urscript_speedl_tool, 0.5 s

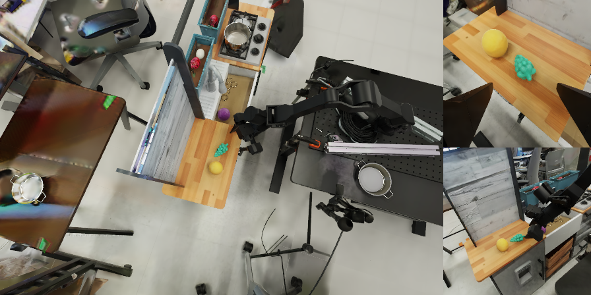R 68 906 234, -63 72 -28, -40 1 92, 86. Camera 991, 0 98 22, 100 0 0

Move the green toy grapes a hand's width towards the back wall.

speedl(in_tool([0.002, 0.007, 0.022, 0.04, 0.01, -0.05]), a=5)
rq_move(14)
